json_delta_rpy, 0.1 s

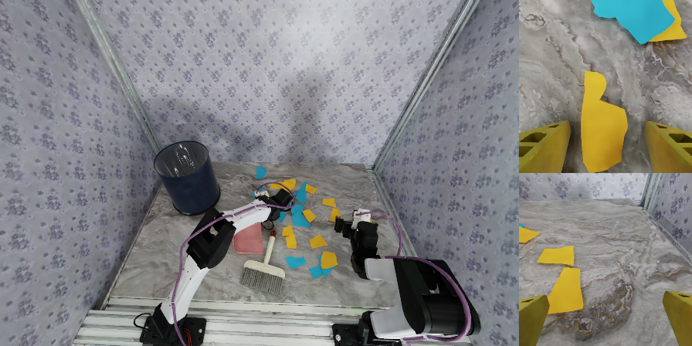R 375 -345 76, 90 -22 -39, -20 -98 7, 93. L 438 28 13, 51 20 -83, 37 -93 0, 59. Camera -65 9 831, 68 4 -73, 4 -100 -2

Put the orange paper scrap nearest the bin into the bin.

{"left": {"position": {"x": 0.4, "y": -0.1, "z": 0.2}, "grip": 0.55}}
